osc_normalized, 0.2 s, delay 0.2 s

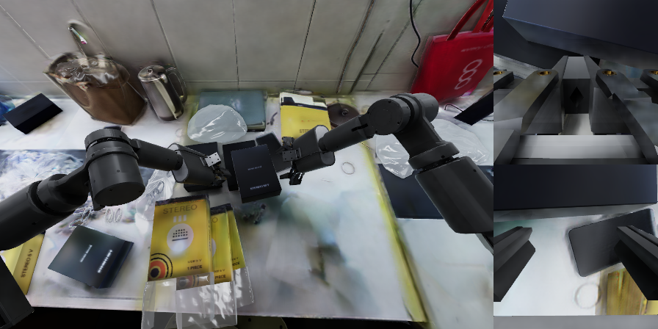R 591 -185 94, 23 37 -90, 94 14 30, 69. L 549 -9 102, 29 -40 -87, -86 -51 -5, 0. Camera 288 -99 635, 49 4 -87, 4 -100 -3

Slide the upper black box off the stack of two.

[-0.002, 0.002, 0.003, -0.028, 0.047, 0.051, -0.81, -0.002, -0.002, 0.015, -0.002, 0.009, 0.001, 1.00]
